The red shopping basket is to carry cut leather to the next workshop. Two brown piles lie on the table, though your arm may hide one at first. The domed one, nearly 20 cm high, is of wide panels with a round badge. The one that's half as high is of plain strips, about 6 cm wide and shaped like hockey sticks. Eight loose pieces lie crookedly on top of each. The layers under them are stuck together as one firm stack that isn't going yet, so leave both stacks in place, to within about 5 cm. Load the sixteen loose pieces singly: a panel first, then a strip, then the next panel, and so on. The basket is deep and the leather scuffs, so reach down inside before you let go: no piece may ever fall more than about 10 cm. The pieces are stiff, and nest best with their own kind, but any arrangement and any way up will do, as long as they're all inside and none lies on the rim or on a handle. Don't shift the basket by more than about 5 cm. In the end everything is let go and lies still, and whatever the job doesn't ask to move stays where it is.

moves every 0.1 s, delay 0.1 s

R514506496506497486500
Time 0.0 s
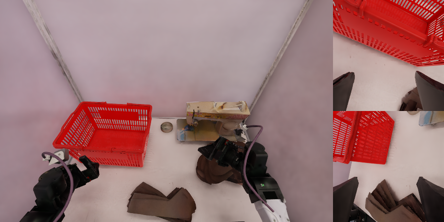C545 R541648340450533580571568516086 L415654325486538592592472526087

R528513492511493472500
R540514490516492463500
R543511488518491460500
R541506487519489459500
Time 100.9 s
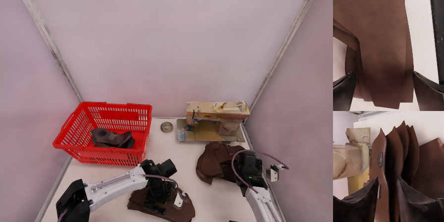C545 R598683346561555557502571429025 L490700301526593473464483408079

L501498500
L501497500
L501498500
L501498500
L501498500
L501498500
L501498500
L501498500
L501498500
L500498500
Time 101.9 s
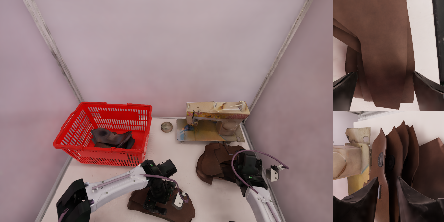C545 R598683346561555557502571429025 L490700301525593473464484408079

hold
hold
hold
L499499499500500500463
L500499500500500500463
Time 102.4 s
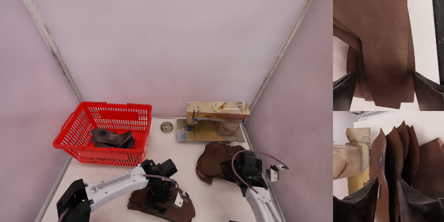C545 R598683346561555557502571429025 L490700302526593474464484408074

L500499500500500500473
L500499500500500499493
hold
hold
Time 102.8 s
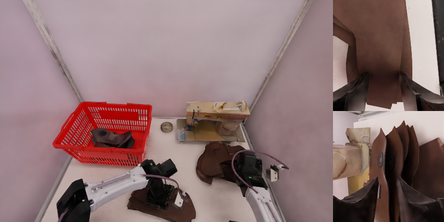C545 R598683346561555557502571429025 L490700301525593473464484408042

hold
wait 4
L500499499500500500518
L500498500500500500518
L500498503498503500532
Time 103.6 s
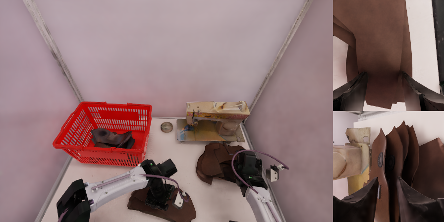C545 R598683346561555557502571429025 L490700301525593473464484408053

L500498506495506500520
L501498506494508501514
L500501508493508501500
L497506503493506503500
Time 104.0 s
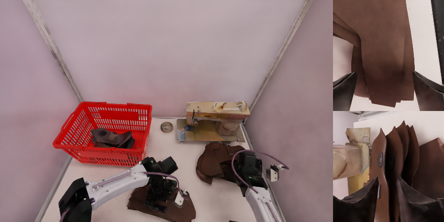C545 R598683346561555557502571429025 L491698303526592471460483410079

L495507499494504503500
L497506498496503502500
L498505499497502501500
L498506499497501501500
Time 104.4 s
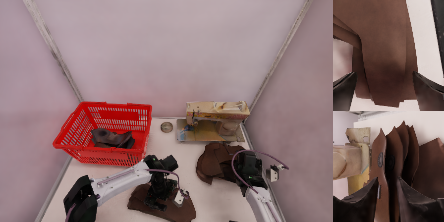C545 R598683346561555557502571429025 L491699303524592468457480412079

L498506499497501502500
L498507499498501502500
L498506499498501502500
L498507500498501502500
L497507499498501502500
L497506499497501502500
L498506499498500502500
L498505499
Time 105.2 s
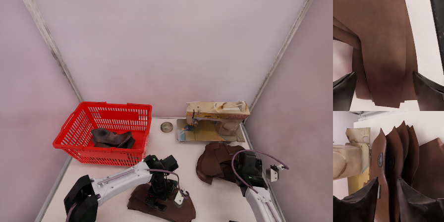C545 R598683346561555557502571429025 L491700303523591467456479412079

L498502500
hold
hold
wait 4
L499500499499500500463
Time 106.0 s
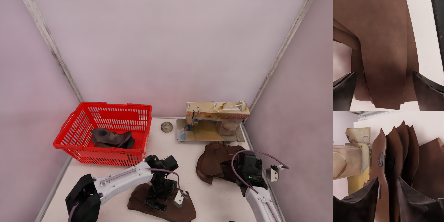C545 R598683346561555557502571429025 L491701303523591466457478412079

L500500499499500500463
L500500500500500500473
L500500500500500500485
L500500500500501500485
